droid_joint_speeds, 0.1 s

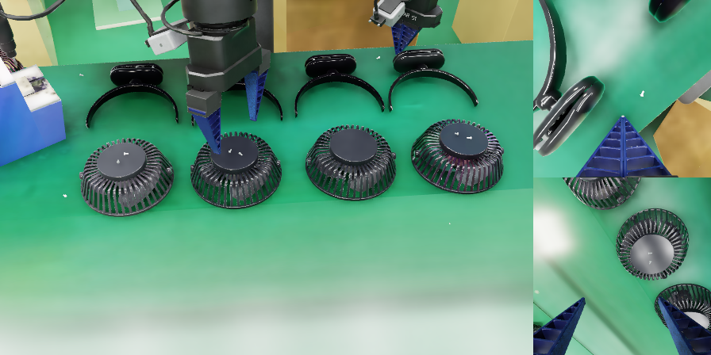R joints -76 -27 59 -81 -57 87 99, 450 -18 139, 19 -4 -98, -83 53 -18, 94. L joints 32 56 -9 -136 37 72 105, 111 313 14, 7 -9 -99, -73 -68 1, 2. Camera 972 -6 624, -67 4 -75, 7 100 -1

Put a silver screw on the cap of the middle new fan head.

[0.00, 0.00, 0.00, 0.00, 0.00, 0.00, 0.00, 0.09, 0.00, 0.00, 0.00, 0.00, 0.00, 0.00, 0.00, 1.00]
